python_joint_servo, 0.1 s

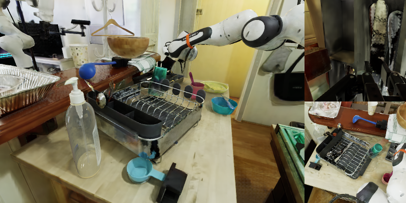R joints -35 66 10 -54 8 149 -119, 798 -425 44, 52 -8 -85, -83 17 -53, 18. Camera 391 614 380, 36 -82 -44, -91 -42 4
arm.servo_j([-0.612, 1.154, 0.172, -0.942, 0.147, 2.602, -2.083])
arm.gripper.move(0.018)

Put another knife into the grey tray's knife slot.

arm.servo_j([-0.593, 1.164, 0.153, -0.922, 0.132, 2.604, -2.073])
arm.gripper.move(0.000)
